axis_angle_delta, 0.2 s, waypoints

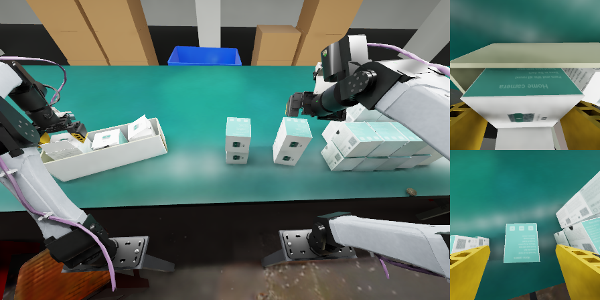R 322 -303 256, 67 -16 -73, -20 -98 3, 92. L 332 532 121, -14 -3 -99, 33 -94 -2, 84. Camera -72 -17 548, 64 -4 -77, -4 -100 2

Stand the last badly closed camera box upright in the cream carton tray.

right position: -0.1 0.0 -0.1; rotation: -0.06 0.99 0.14 0.5; gripper: 9.3
left position: 0.0 -0.2 -3.7; rotation: -0.69 0.71 0.12 4.1; gripper: 7.2
